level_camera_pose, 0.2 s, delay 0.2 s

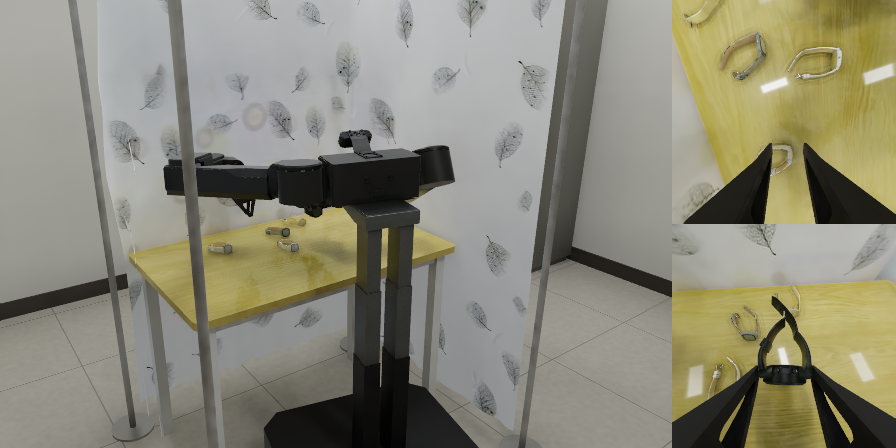R -71 667 2009, -36 70 61, 86 0 51, 56. L -303 661 1932, 22 97 9, 45 -2 -89, 35. Base. Camera 794, 0 34 94, 100 0 0
R482667752464570561586500551056 L424665733522597509545498411035 B500500500

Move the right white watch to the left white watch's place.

R481676745463573558584500554037 L420664734522597510547498412036
